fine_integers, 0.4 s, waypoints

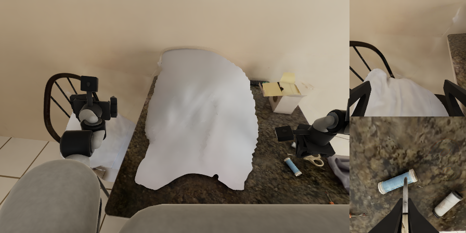R 374 -350 67, 0 0 -100, 98 -18 0, 6. L 537 327 172, 96 13 -23, 9 -98 -17, 89. Base. Camera 65 62 560, 70 0 -71, 0 -100 0
37440,-35021,6691,-24100,-20098,41,610,53684,32726,17169,-23277,568,-18130,8924,0,0,0

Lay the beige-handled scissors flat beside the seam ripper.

34143,-34820,6569,-27950,-14340,-38,0,53693,32724,17152,-23279,577,-18131,8924,-1,0,5
